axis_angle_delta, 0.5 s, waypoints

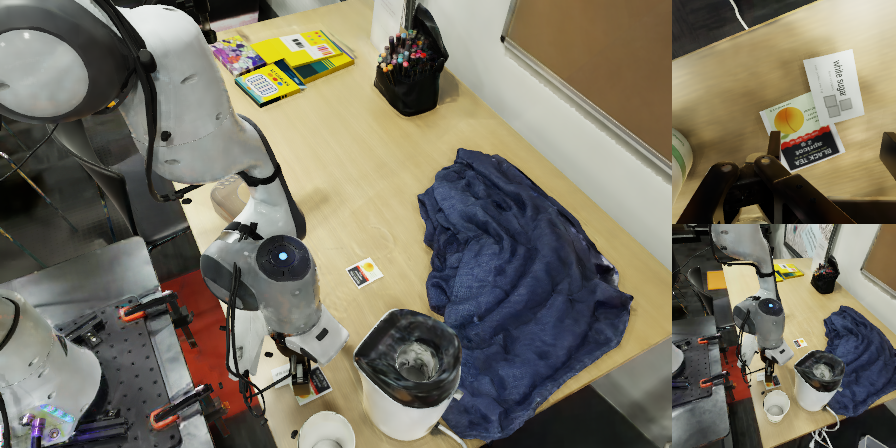R 377 -130 42, 0 -2 -100, 39 92 -2, 73. Camera 261 -475 904, 30 55 -78, 88 -47 0

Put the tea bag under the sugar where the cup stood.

position: -0.6 0.6 0.9; rotation: 0.06 0.00 -1.00 26.2; gripper: 8.2
